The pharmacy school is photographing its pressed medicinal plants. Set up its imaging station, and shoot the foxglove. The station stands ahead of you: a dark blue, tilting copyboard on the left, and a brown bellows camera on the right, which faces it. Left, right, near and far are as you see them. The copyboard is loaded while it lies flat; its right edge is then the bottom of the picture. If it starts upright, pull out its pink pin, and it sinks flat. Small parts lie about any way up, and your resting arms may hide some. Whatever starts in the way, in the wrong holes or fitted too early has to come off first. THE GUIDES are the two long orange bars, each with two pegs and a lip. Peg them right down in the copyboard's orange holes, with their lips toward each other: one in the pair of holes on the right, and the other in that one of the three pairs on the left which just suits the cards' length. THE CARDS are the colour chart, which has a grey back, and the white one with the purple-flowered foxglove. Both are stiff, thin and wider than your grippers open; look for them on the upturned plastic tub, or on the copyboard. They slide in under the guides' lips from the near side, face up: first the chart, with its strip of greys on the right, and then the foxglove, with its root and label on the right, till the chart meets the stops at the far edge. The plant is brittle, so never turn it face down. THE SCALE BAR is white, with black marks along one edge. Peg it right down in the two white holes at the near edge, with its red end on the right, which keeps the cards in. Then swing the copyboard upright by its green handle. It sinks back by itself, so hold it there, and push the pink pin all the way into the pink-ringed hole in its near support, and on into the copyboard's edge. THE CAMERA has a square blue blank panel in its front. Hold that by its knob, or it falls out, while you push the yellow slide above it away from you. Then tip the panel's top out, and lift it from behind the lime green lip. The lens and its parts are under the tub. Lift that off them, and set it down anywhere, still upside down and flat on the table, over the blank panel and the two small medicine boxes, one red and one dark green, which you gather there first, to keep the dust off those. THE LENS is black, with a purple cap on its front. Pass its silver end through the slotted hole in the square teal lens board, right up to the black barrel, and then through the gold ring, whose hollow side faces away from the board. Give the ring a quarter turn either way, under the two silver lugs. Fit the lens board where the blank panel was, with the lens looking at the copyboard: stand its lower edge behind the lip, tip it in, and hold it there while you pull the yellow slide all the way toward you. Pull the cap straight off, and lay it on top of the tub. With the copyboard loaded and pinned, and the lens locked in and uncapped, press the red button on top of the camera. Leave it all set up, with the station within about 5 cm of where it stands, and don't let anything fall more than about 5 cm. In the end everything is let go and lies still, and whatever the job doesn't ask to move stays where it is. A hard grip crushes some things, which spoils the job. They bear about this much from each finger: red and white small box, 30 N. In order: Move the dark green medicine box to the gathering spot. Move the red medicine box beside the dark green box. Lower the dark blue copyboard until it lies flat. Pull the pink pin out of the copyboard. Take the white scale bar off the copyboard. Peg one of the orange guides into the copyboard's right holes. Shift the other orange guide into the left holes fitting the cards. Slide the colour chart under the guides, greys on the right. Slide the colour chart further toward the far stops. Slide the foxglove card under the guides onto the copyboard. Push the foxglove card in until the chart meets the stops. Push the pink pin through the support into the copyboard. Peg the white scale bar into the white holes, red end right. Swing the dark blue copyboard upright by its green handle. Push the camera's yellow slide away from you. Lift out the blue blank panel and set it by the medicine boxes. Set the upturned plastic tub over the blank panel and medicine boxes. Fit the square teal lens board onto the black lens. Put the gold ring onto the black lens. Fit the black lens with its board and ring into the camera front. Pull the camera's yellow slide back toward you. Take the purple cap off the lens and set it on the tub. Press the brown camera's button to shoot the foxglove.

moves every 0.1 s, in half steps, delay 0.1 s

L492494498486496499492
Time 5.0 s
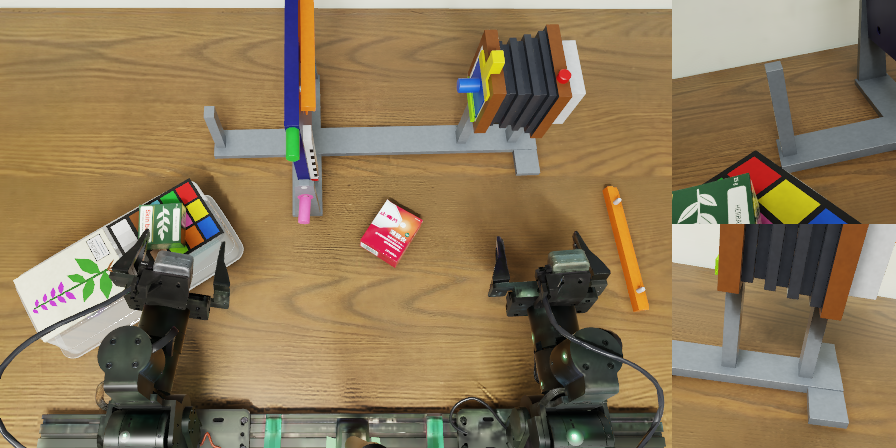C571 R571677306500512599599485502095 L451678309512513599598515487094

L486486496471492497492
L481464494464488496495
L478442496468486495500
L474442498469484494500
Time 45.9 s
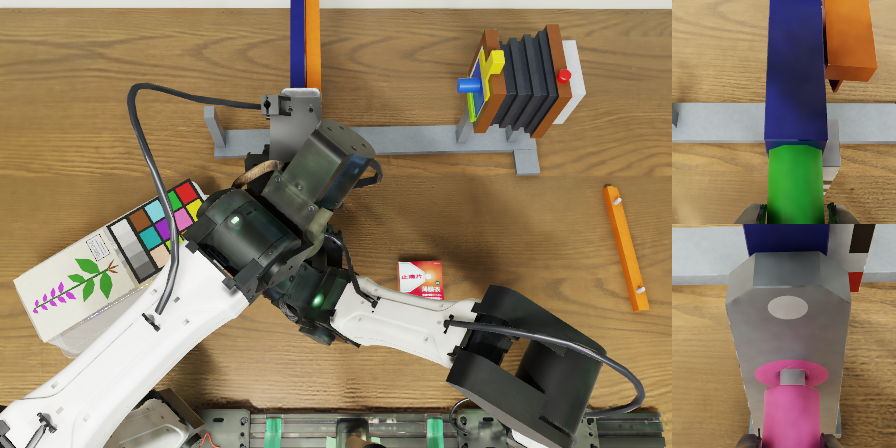C571 R492697323497555583600504501016 L490651328498564576600501502016

R500500484 L510498502
R500500484 L510498502
R498500488 L510498502
R498500492 L510500502
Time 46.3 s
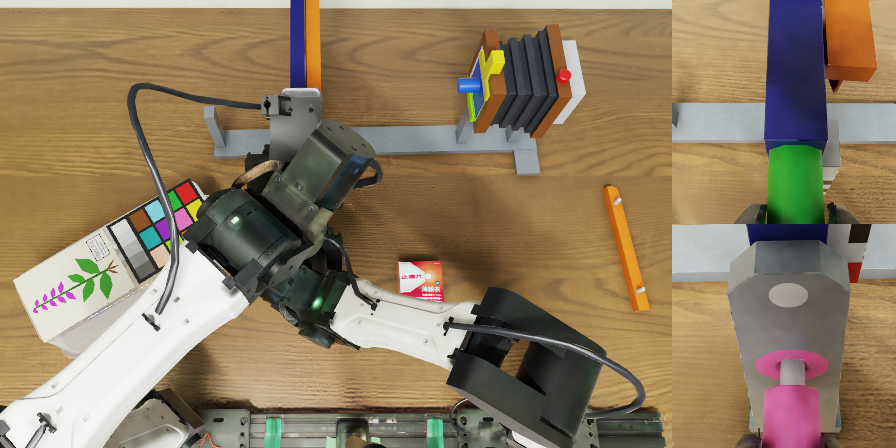C571 R492698322497555583600504501016 L490651328498564576600501502016

R499498494 L509500500
R498498496 L509498500
L510498502
L510498502
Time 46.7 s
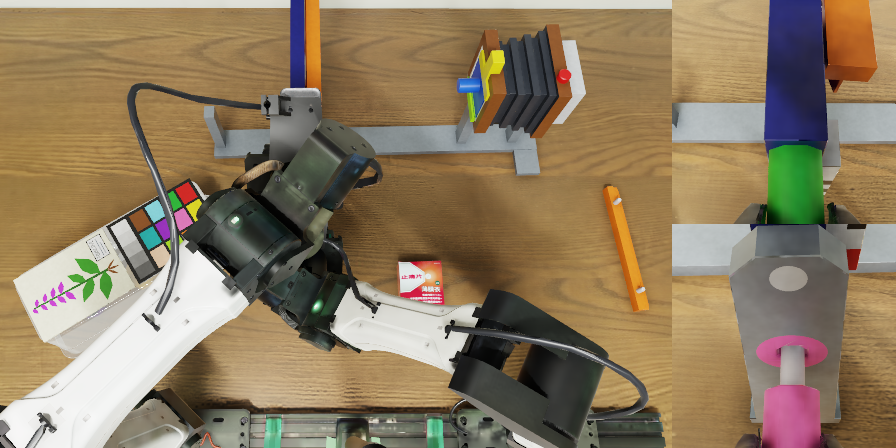C571 R492698321497556583600504501016 L490651328498564576600501502016

L510498502
R499498489 L510498502
R499500478 L510498502
R499498473 L509498500
R500498482 L510498502
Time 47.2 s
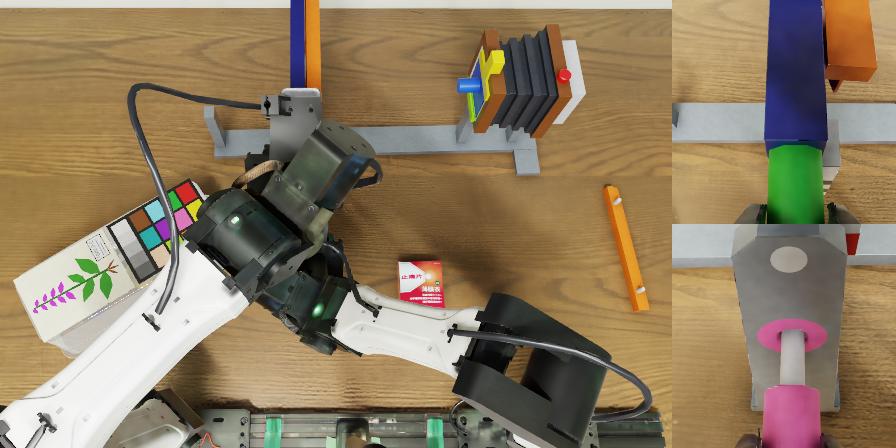C571 R492698319497557582600503502016 L490651328498564576600501502016

R500496487 L510498502
R495486491506504506490 L510500502
R494482489506504506490 L511500499
R494478489507504505490 L509498500
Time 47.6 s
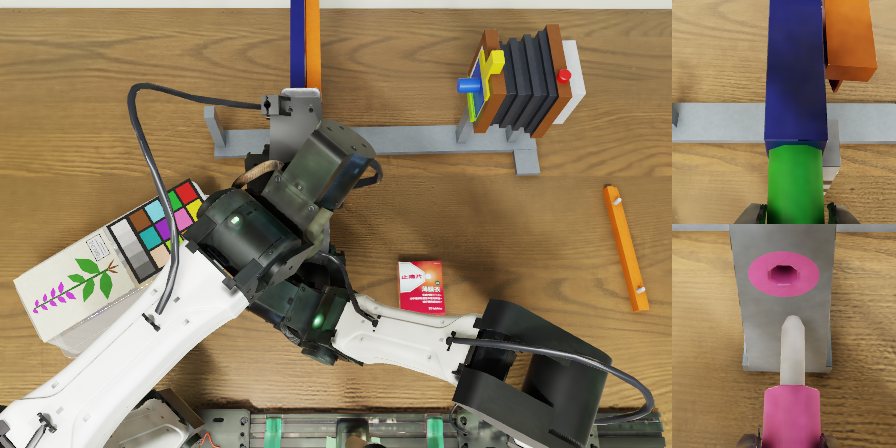C571 R492700315497559581600501503016 L490651328498564576600501502016

R495474491508504507490 L509498500
R496472497511504508490 L510498502
R497472504510504506490 L510498502
R498472508512506505490 L510500502
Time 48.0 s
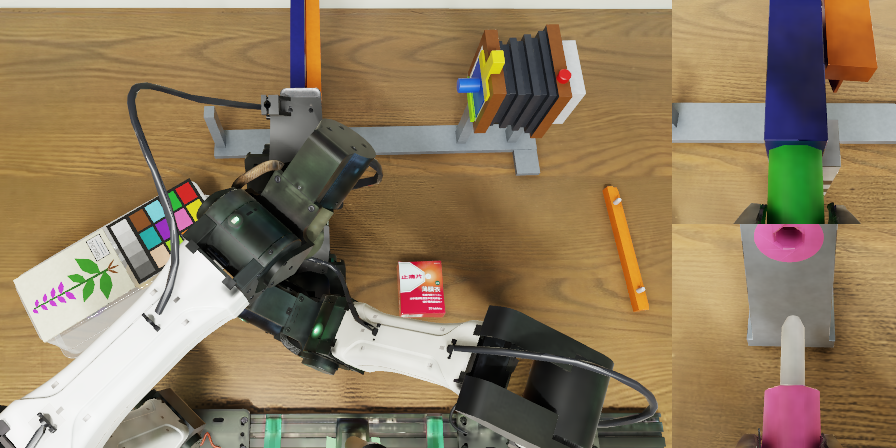C571 R492701312496560580600502503016 L490651328498564576600501502016

R497470511512506505490 L509500500
R497470511512504505490 L509498500
R495472512511504503490 L509500500
R496474509509504504490 L510500502
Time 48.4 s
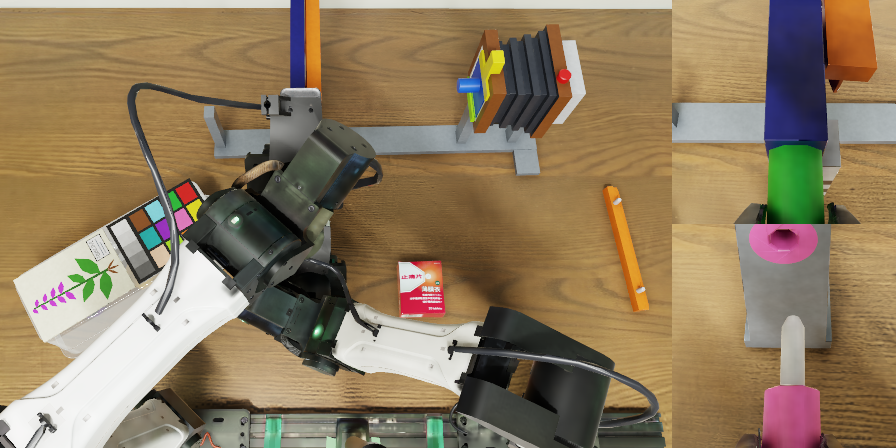C571 R493700312497559581600503502016 L490651328498564576600501502016

R495480507506502503490 L509498500
R492484506 L509498500
R491488505 L510500502
R492492502 L510500502
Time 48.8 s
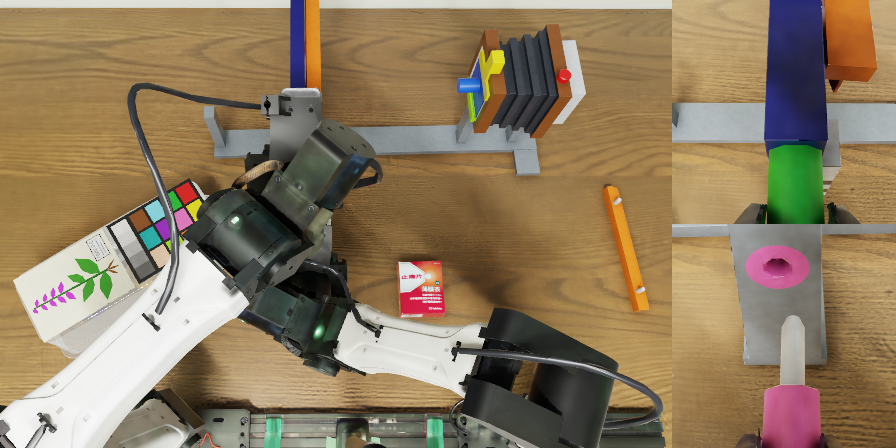C571 R493698313498557582600503501016 L490651328498564576600501502016

R492494502 L509498500
R492494502 L509498500
R495496503 L510500502
R496498502 L510500502
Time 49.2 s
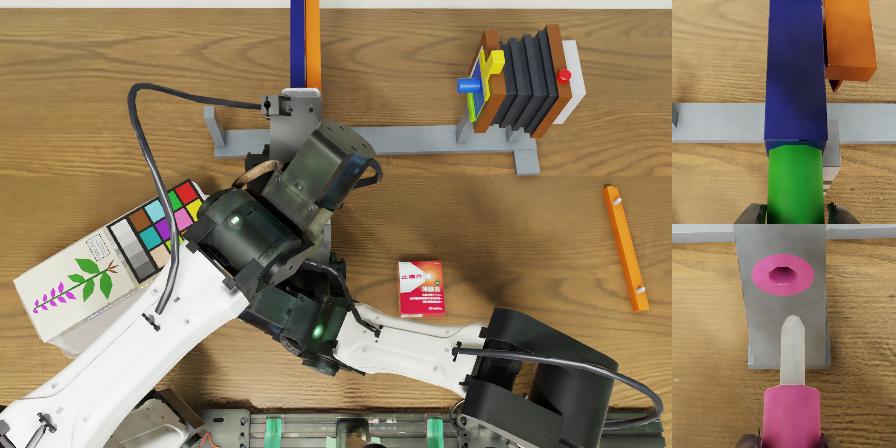C571 R492698313497556583600504501016 L490651328498564576600501502016

L509498500
L511500499
L510498502
L510498502
R529498503499502498490 L501498502501500497490
R558494507499506498490 L492500502500500491490
R582494506499506498490 L485500501500500487490
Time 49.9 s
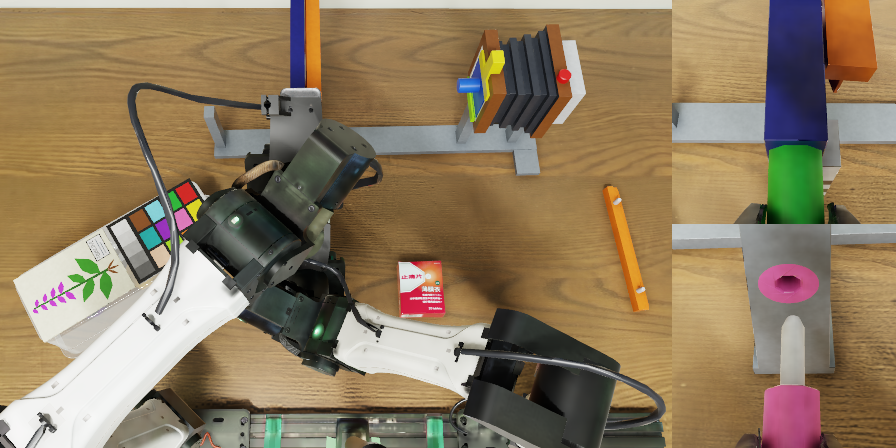C571 R492696313496555583600506501016 L490651328498564577600501502016

R602514516496512493490 L477502499499502478490
R604532521493516490490 L468504499500502470490
R601540523493518490490 L465504498499502469490
R600542522493520490490 L463508499498502467490
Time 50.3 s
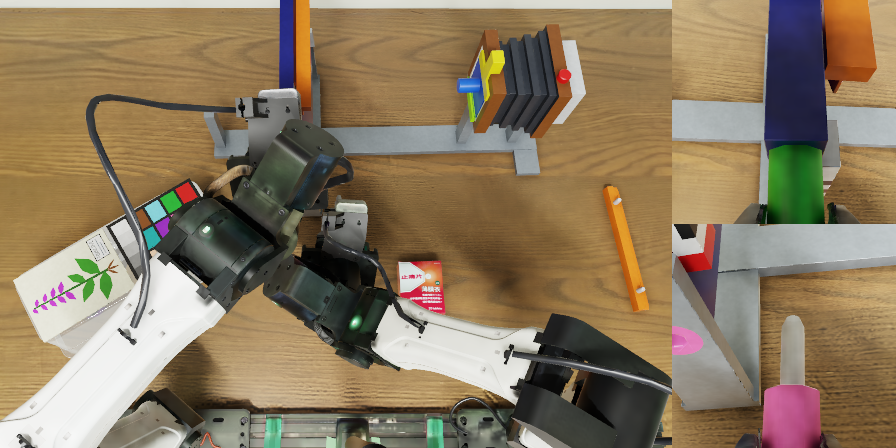C571 R505694317502554584600507493016 L486651328505564577600490502016

R600540522493520490490 L463510499498502467490
R599538520494520492490 L463510499499502464490
R601538519492520493490 L463514499499502464490
R600538517492520493490 L463516499499502464490
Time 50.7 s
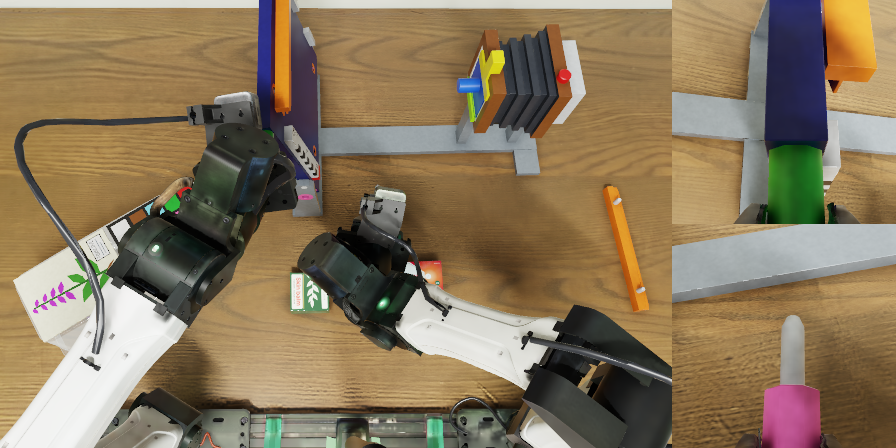C571 R519696322512554583598506481016 L480652328516562577596473502016

R598540518491520491490 L463518499498502467490
R597540516491520491490 L466520500498502467490
R598540514491520491490 L466522500497502465490
R597542512489518492490 L468522499497502465490
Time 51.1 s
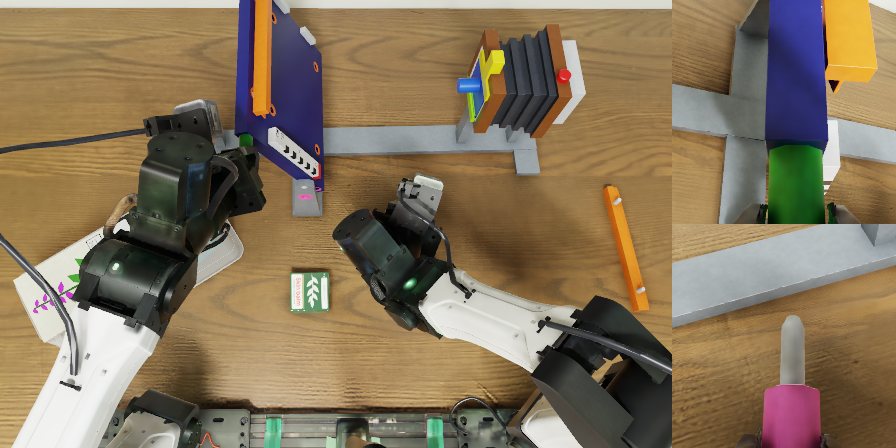C571 R533698328523554581595506469016 L474655328527558577590455502016

R597544512489518492490 L468526499499502464490
R597544512489518492490 L470528498499502464490
R593546509486518491490 L471528497497502465490
R589564505484516491490 L471534497498502462490
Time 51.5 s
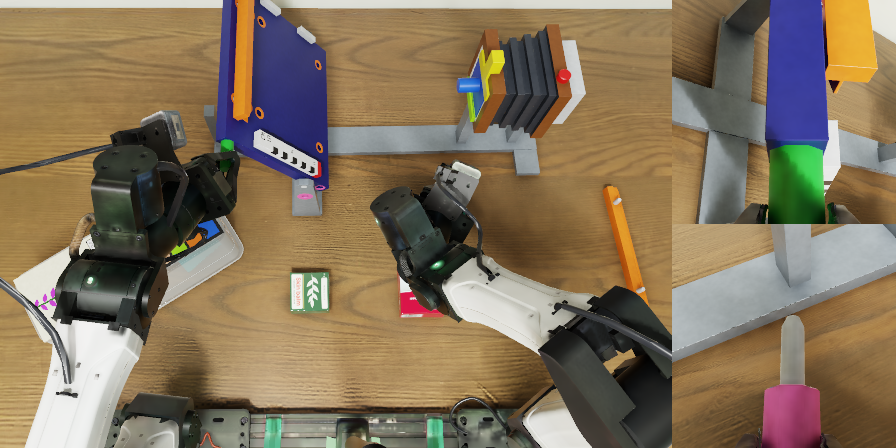C571 R547699333533553578590507457016 L468659328538551577579439502016

R581578502484514491490 L470536498499502460490
R564580493482510492490 L478532496498502467490
R542584482482504492490 L480532497498502467490
R524580478483500493490 L480534497498502467490
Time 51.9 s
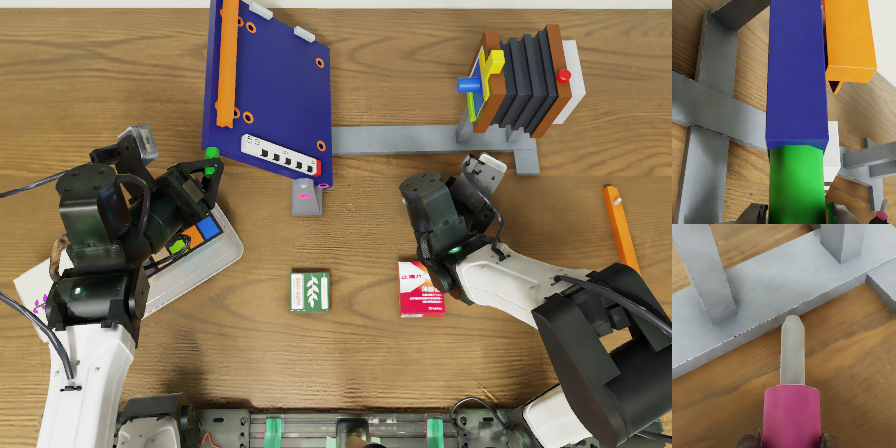C571 R557703338540553575586506450016 L462664328547542578566425501016

R520580474483500493490 L482532496498502467490
R521570471483500493490 L488526495498502471490
R520560474484500495490 L491522496498502476490
R520554474484500495490 L494520497497502481490
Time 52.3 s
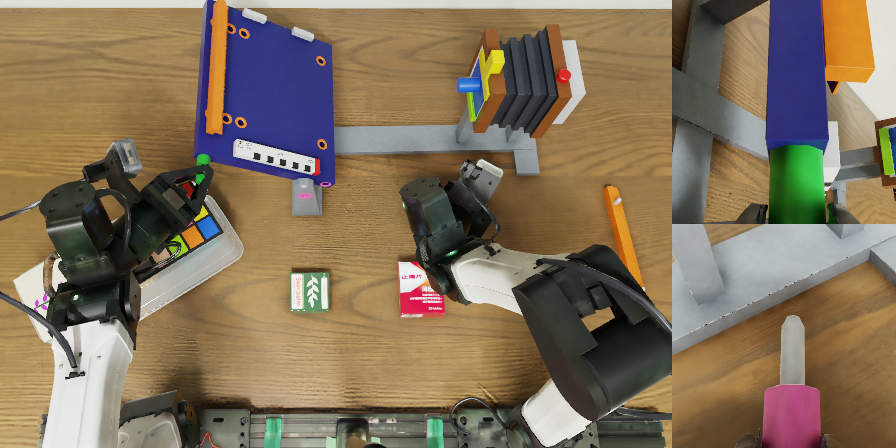C571 R557709338540553575586505450016 L459669328553533578552415501016

R520552474486500494490 L494518497498502483490
R521548475486500494490 L496514497497502486490
R520552474486502494490 L496516497497500486490
R520554474486502494490 L496514497498500488490
